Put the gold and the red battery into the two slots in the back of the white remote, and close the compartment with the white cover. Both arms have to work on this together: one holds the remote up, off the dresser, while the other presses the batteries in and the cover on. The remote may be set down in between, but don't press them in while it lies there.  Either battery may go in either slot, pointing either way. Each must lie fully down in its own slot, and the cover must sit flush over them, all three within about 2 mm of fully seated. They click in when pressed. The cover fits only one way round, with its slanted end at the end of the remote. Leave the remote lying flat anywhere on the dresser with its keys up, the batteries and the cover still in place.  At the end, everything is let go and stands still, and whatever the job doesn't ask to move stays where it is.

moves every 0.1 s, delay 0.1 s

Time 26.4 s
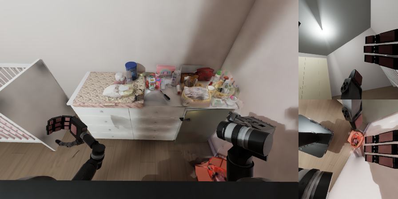C547 R621657325509577563582531451062e590653258 L355679336417545468555562444061e416651250 E500548

L488525497481507520500e476505508
L492529498481508517500e475505509
L497531499482510515500e475504508
L501532497483511512500e476503506
L505533497485512509500e478502504
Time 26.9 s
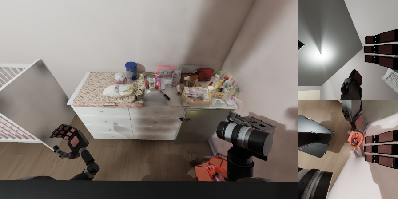C547 R621657325509577563582531451062e590653258 L351694334403502475523551417061e403654255 E500548

L508533495486513506500e478501506
L511530496488513503500e478500504
L512534489488512500500e477500504
L514526490491510499500e481500504
L514521492493509498500e486500503
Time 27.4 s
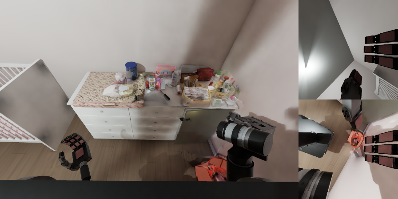C547 R621657325509577563582531451062e590653258 L358711331400492500497530405061e391654257 E500548

L514517493494508498500e487500503
L512513494496507497500e489500503
L510510495497506497500e490500502
L507506496498504498500e494500501
L504503498e497500501
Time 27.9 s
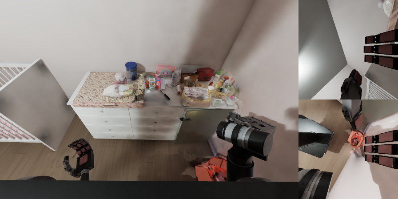C547 R621657325509577563582531451062e590653258 L365718328401497515485522404061e384654258 E500548

Le500500500
hold
hold
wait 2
L501501499e499500501
L506503499500499496500e500499502
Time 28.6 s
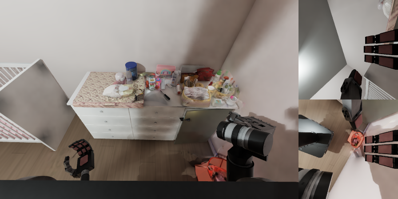C547 R621657325509577563582531451062e590653258 L365719327401498515485522404061e384654259 E500548

L513504499500498492500e499499504
L519505497500497489500e502498506
L526505498500496486500e503498507
L532503500501495483500e504497507
L538499502503494479500e505497508
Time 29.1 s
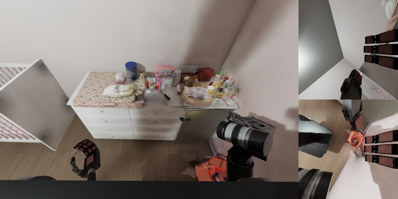C547 R621657325509577563582531451062e590653258 L374721326402514511493524403061e384653261 E500548

L543494506504494477500e505497509
L546487510505493475500e504496509
L548478514507492472500e504496509
L547470518509491471500e504497509
L542461522511490470500e504497508
